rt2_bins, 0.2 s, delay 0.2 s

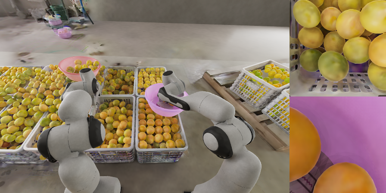R 616 -129 335, 0 -26 -97, 18 -95 25, 69. L 580 474 352, 4 0 -100, -100 -8 -4, 78. Camera -69 64 1083, 69 3 -72, 6 -100 1

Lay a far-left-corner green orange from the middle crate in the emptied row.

0 104 140 152 141 132 126 31 128 128 128 128 128 128 2
